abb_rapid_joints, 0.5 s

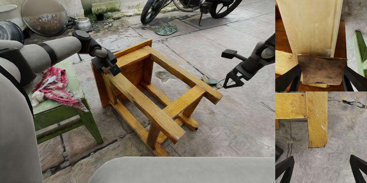R joints -28 69 -17 -114 17 68 -59, 511 -349 445, 19 18 -97, 65 -76 -1, 85. L joints -58 34 -53 -64 -44 -24 -55, 652 222 407, 35 1 -94, -63 74 -23, 60. Torso joints 120. Base. Camera 64 60 845, 69 0 -72, 0 -100 0
T_ROB_R: MoveAbsJ [-28.4,69.3,-17.3,-114.1,16.6,67.6,-59.4], vmax, fine, tool0;
T_ROB_R: g_MoveTo 85.0;
T_ROB_L: MoveAbsJ [-58.4,34.4,-52.8,-63.9,-44.1,-24.2,-54.6], vmax, fine, tool0;
T_ROB_L: g_MoveTo 59.8;
Set_torso [120.0];
Set_base [0.0,0.0,0.0];

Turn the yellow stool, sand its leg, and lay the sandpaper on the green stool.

T_ROB_R: g_MoveTo 86.7;
T_ROB_L: MoveAbsJ [-61.0,36.3,-52.9,-66.9,-40.6,-24.2,-56.7], vmax, fine, tool0;
T_ROB_L: g_MoveTo 45.4;
